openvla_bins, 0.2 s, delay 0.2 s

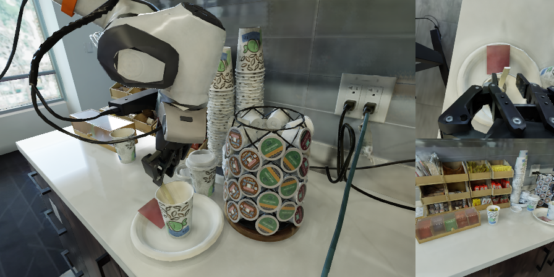R -99 84 545, -27 76 59, 55 -38 75, 36. Camera 453, -4 -90 -42

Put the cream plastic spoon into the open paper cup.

128 123 125 128 128 128 105
